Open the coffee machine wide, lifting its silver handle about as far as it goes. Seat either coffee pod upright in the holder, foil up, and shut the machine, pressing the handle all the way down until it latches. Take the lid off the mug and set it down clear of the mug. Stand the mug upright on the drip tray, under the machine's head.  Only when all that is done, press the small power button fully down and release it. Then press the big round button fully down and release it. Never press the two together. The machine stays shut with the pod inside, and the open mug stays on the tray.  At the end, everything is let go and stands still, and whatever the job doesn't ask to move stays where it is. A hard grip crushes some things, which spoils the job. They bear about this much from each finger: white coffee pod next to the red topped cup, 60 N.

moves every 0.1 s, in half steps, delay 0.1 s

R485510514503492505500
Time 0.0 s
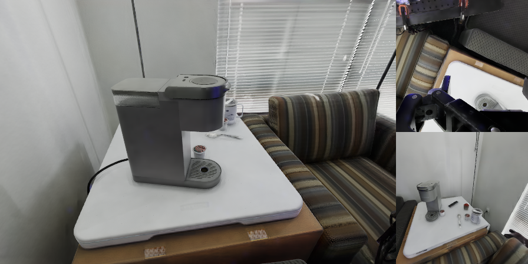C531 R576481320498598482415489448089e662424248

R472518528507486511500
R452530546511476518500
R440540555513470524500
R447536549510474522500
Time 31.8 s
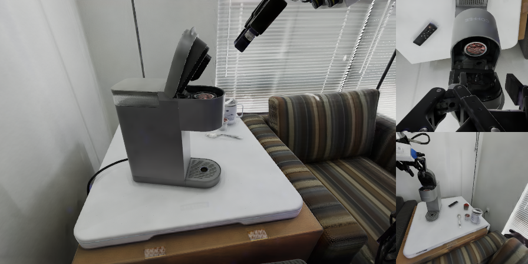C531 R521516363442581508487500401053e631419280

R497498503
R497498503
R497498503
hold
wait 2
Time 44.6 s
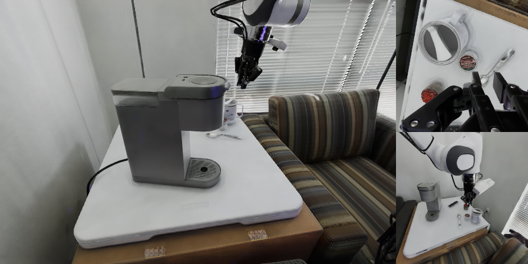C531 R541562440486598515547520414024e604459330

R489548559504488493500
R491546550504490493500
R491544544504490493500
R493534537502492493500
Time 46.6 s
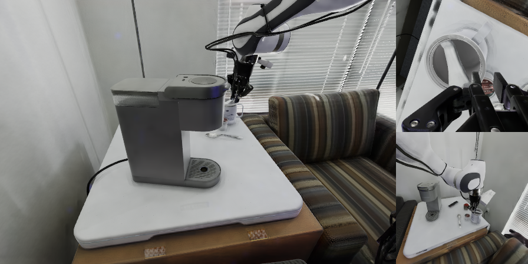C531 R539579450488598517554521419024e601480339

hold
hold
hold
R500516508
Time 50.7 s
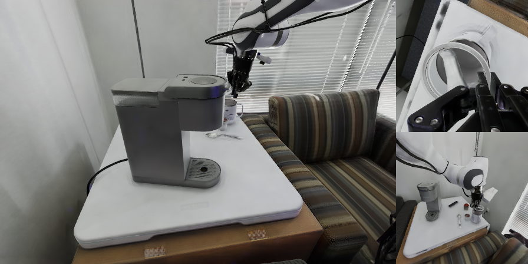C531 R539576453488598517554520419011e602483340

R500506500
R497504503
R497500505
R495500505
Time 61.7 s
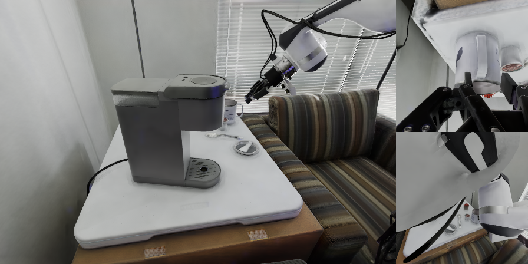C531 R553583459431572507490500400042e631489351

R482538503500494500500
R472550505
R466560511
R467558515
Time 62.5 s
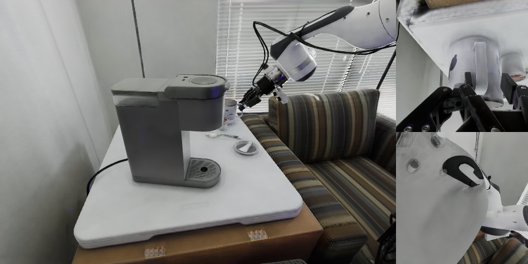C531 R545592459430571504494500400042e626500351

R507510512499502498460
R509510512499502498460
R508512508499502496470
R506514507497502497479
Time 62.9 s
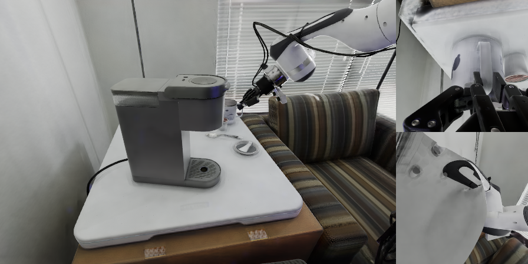C531 R546592460430571504495501400015e625503350

R503512503498502499486
R502512501498502499486
R502512501500502500486
R502512499
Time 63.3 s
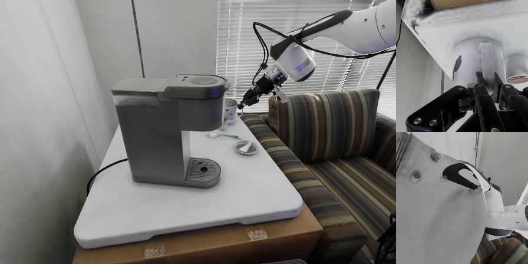C531 R546592460431572504494500400015e624505350

R501512498
R501510498
R501510498
R501484498
R501456496
R501422496
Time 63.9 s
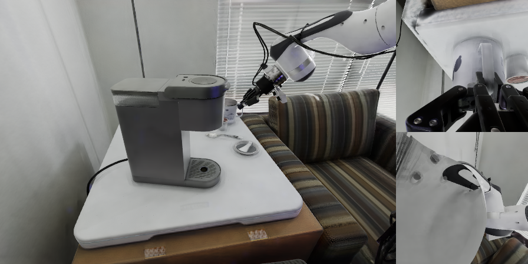C531 R546592461431572504494500400015e625504350

R502386493
R497374474
R496376453
R491406422498496501490
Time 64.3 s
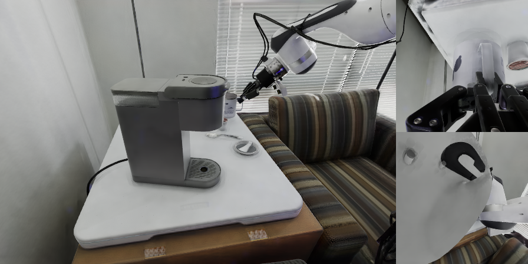C531 R545581461431572505494501400015e626496350

R489436395498494499490
R488458385498494501490
R490468376498494501490
R493470373500492500490
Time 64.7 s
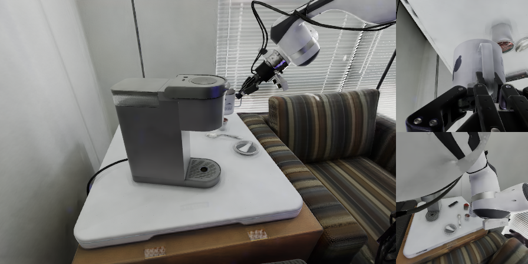C531 R540577451431572502496499400015e629482349

R495468371500492500490
R503464396502494501490
R505464395502494501490
R505464393504494501490
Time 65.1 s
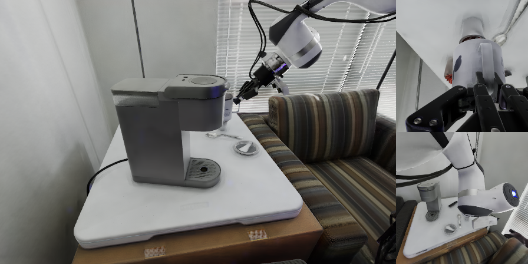C531 R537577437431572499499498400015e631473347

R502466384504494499490
R505468401
R504470398504496499490
R503474396504494499490
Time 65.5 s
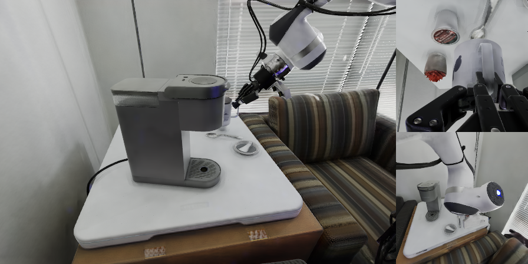C531 R533576426430572497502498400015e632467345

R501476388504494499490
R508478405504494499490
R505480403505494497490
R505482401505494497490
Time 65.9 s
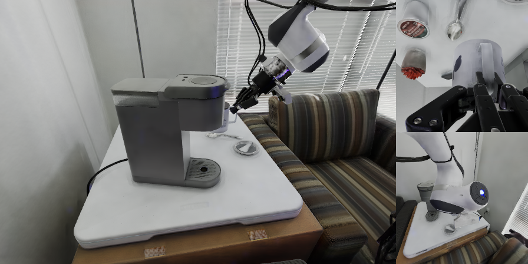C531 R529577414430571495505498400015e633463343

R500486392505492497490
R507484409505494497490
R506486407505494497490
R506488405506494498490
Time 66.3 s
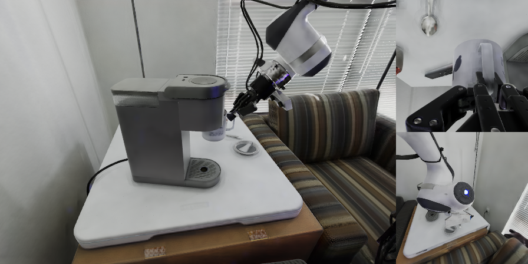C531 R525578402430571492509498400015e633461342

R504490398506492498490
R511490416505494497490
R508490415505494497490
R505490412505496497490
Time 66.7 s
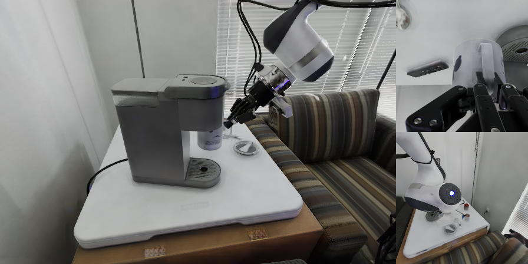C531 R521580391430571490512498401015e633460342

R506490415505496497490
R503492412505496497490
R507492419505498497490
R509494425505498497490
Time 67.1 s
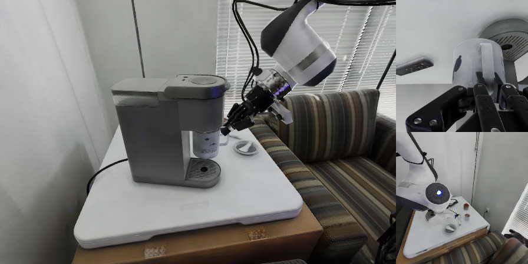C531 R518580380430571489513498401015e632459341

R513494439505500497490
R515496448
R515496457
R516496460
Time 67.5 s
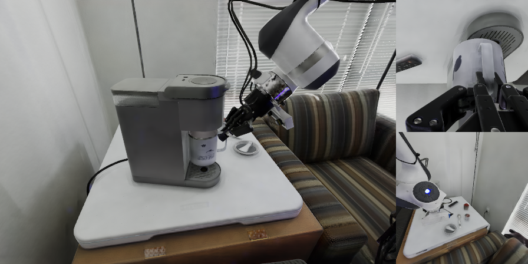C531 R515580374431571490513498401015e632459341

R517496462
R517494462
R515494463
R513494463
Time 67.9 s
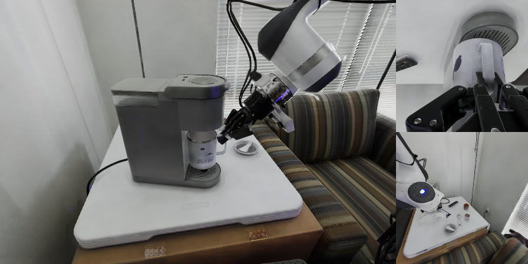C531 R515581371431571490512498401015e632460341

R514492465
R515492469
R516490473
R516490475
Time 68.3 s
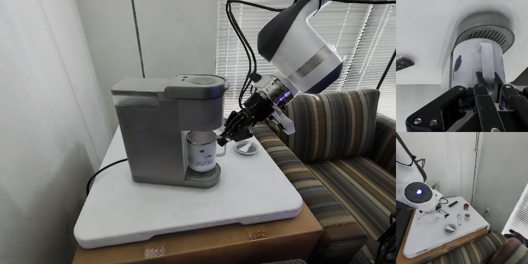C531 R515581370431571490512499401015e632460342

R517490477
R517490477
R517490479
R516492483
R518494489
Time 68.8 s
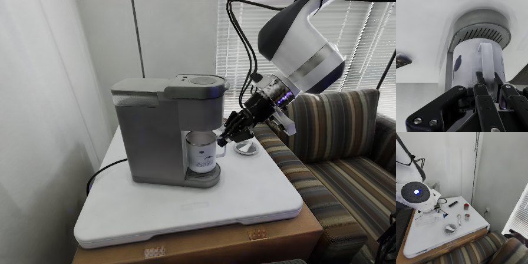C531 R515580367430571490513499401015e633460342

R515496496
R513496501
R507496502
R503496503
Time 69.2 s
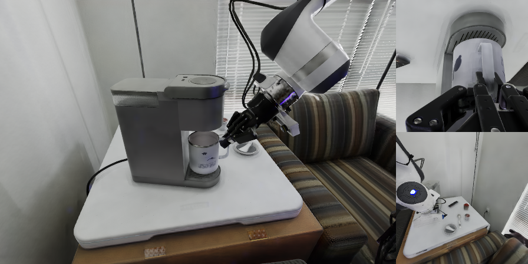C531 R517580367431572491513500401015e634459341

hold
hold
hold
R498504499
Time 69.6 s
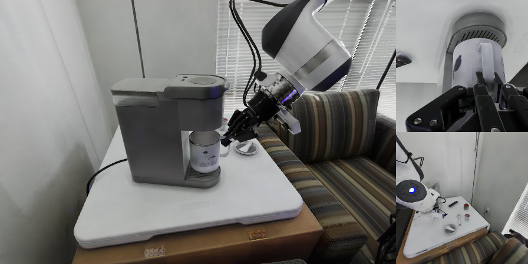C531 R517579367431572491513501401015e634458341

R498504499
R498504499
R498504499
hold
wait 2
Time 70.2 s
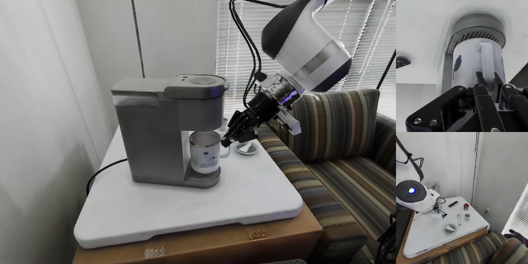C531 R517580366431572491513501401015e634458341

R497498503
R497498503
R497498503
R497498505
R499498502
hold
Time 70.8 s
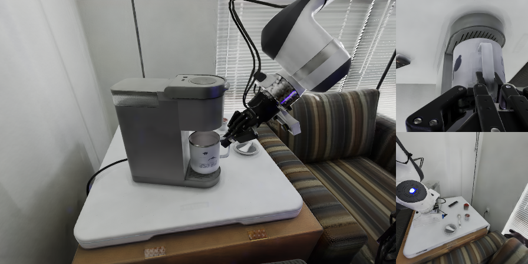C531 R517580367431572491513500401015e634458341

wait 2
R495510497
R492522492
R491530490
R490534492
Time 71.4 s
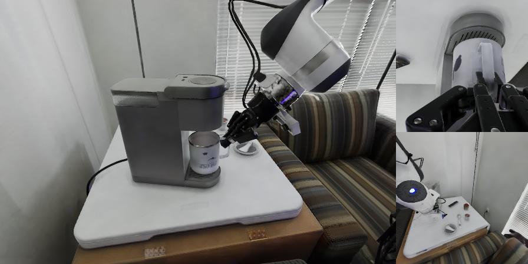C531 R516581366432572490514500401015e633459341

R491536498
R493536504
R494530508
R494522508
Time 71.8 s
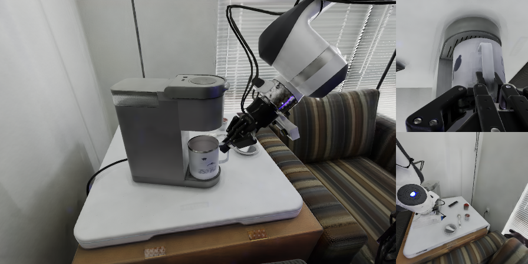C531 R516584364432572489513498401015e632461342

R494518508504498501522
R496514507506498500522
R495512505506498500522
R499514502504498501514
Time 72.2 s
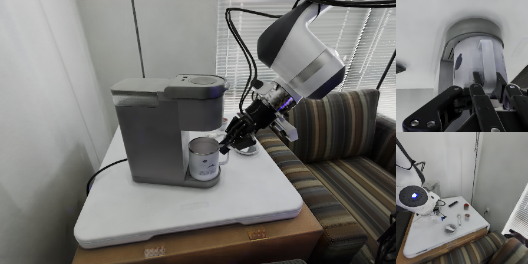C531 R515584365431572490513498401031e632462343

R500516500504498501505
R500514500
R500510500
hold
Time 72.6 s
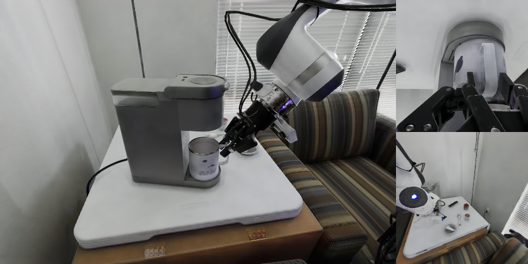C531 R516586365432572490514500401037e632463343

hold
R499494502
R501492502
R502494501
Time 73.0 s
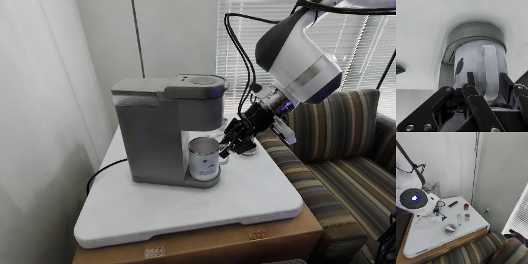C531 R515586365431572490514500401037e633465344

R525480502
R544468503
R569438502499500496500
R589414499500502494500
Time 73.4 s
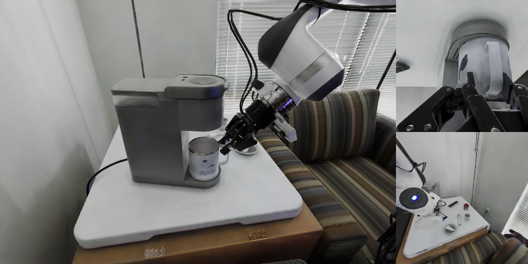C531 R517583368430571492512500401037e636461343

R584384488498506486500
R577362477497510480500
R560350469497514472500
R549344466498518468500
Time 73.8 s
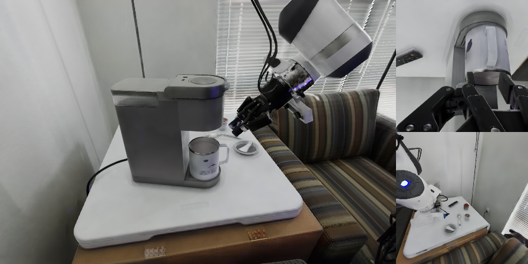C531 R525566370431572494509500400037e640447332

R533344468498522463488
R520344474498524463488
R499348480501524465478
R482352488501524467488
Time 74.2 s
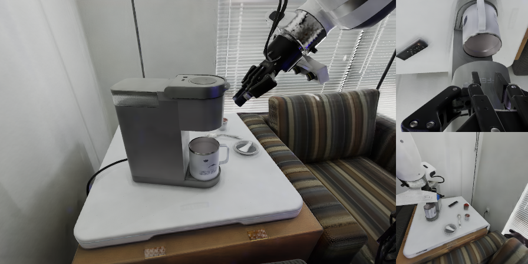C531 R524544368440580498501499400024e633428309

R458366499500524471479
R436378507500522475488
R423414514497518480488
R416446518494514485500
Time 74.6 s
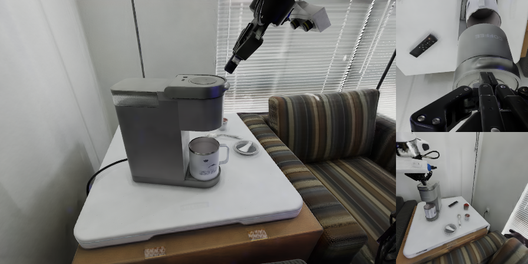C531 R514525368452587506493503400003e627423296

R413472521491512490500
R407492525490508492500
R405504525488506495500
R411508524491506496500
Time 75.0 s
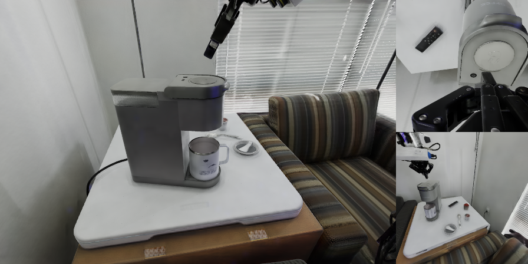C531 R502521370456589508490504401000e623426302

R433506520491506496500
R446512514493506496500
R456512514493504496500
R461512510495504495500
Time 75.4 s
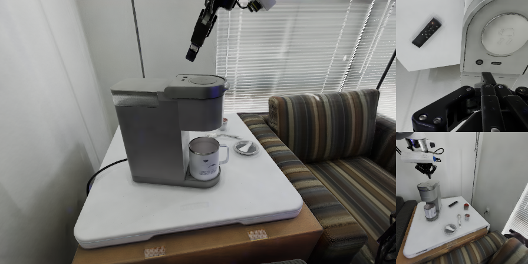C531 R493524373456590506490502401000e618432310

R473516507495504495500
R483518505497506495500
R492518502497506495500
R496514501497506497500
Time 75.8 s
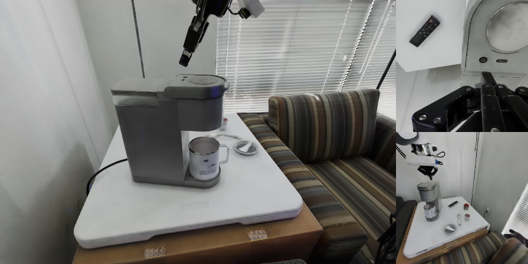C531 R490527374457590505490501401000e616435313

R496512501497506497500
R495512503
R495510503
R492504502
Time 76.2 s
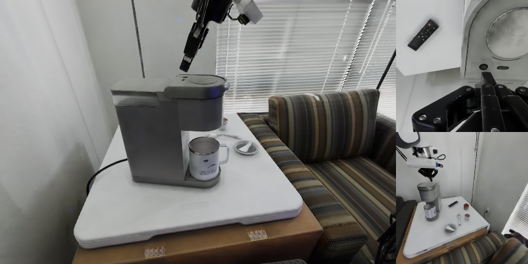C531 R491530373458591504490500401000e615435314

R492498502
R493494504
R493494504
R493494504
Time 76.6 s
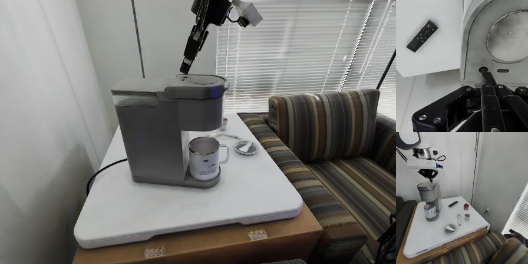C531 R491530373458591504489500401000e615436314

R494494502
R496496501
hold
hold
